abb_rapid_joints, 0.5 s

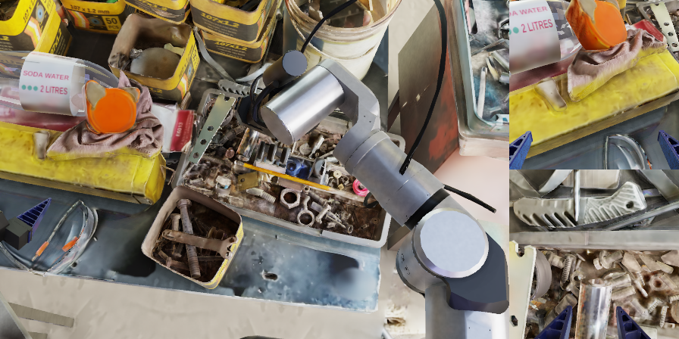R joints -99 -22 75 -47 -92 63 -32, 544 57 49, 32 28 -91, -14 -93 -33, 37. L joints 45 67 58 -123 109 51 118, 344 406 174, 75 -33 -58, -41 -91 -1, 103. Camera 130 13 949, 34 4 -94, 12 -99 0
T_ROB_R: MoveAbsJ [-99.4,-22.2,74.9,-47.3,-92.3,62.9,-31.8], vmax, fine, tool0;
T_ROB_R: g_MoveTo 37.4;
T_ROB_L: MoveAbsJ [44.6,66.7,58.0,-123.2,109.0,50.8,118.1], vmax, fine, tool0;
T_ROB_L: g_MoveTo 103.4;

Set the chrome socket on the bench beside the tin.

T_ROB_R: MoveAbsJ [-98.8,-19.3,74.9,-42.5,-92.5,62.2,-34.4], vmax, fine, tool0;
T_ROB_R: g_MoveTo 36.9;
